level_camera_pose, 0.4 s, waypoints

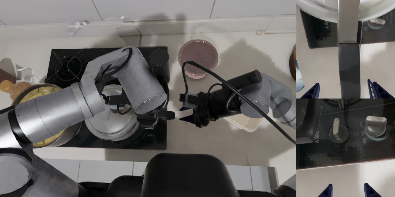R 46 762 147, -72 69 -5, 8 15 99, 35. L -51 641 130, -1 100 -3, 12 3 99, 60. Camera 863, -10 96 27, 99 10 0
R511691287428569495508515599035 L487660283499600497512503599060

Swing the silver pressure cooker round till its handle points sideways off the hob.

R511691287428569495507515599036 L488653278499600497512503599060
